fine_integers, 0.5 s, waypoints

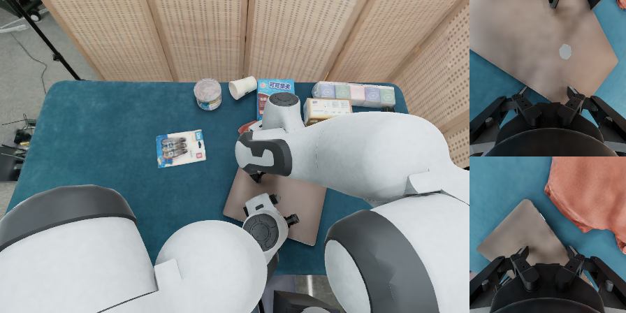R 450 -86 20, -25 -3 -97, 65 -74 -14, 85. L 277 -122 21, 16 -24 -96, 46 -84 28, 85. Camera 173 3 832, 37 3 -93, 11 -99 1
44967,-8579,1995,-28545,-10970,3783,8465,27718,-12186,2124,27761,7089,1425,8477

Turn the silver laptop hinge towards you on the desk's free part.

43509,-8141,3595,-28650,-10753,4857,8495,29376,-12601,4324,27467,6954,1752,8500
